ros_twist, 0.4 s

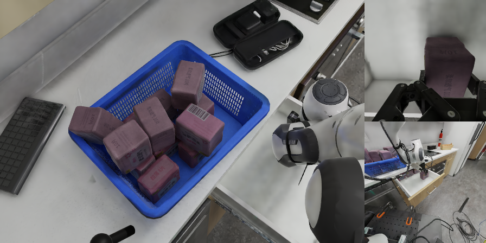R 626 -123 -86, 18 -16 -97, 61 79 -1, 63. Camera 146 204 851, 49 5 -87, 3 -100 -4

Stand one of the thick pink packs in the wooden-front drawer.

twist: {linear: {x: 0.001, y: 0.001, z: 0.000}, angular: {x: 0.01, y: 0.00, z: -0.01}}
gripper: {position: 0.023}
